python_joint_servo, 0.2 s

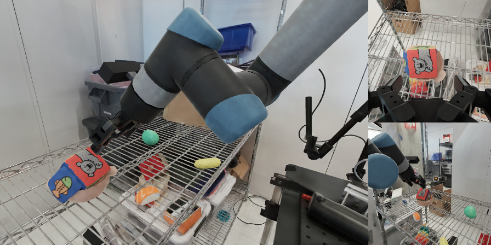R joints -186 -59 115 -185 -78 -12, 680 114 166, 62 14 -77, 19 -98 -3, 85. Camera 350 332 358, 51 -78 -36, -83 -56 4
arm.servo_j([-3.248, -1.027, 2.014, -3.228, -1.358, -0.215])
arm.gripper.move(0.085)

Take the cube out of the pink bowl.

arm.servo_j([-3.223, -0.948, 2.016, -3.360, -1.339, -0.256])
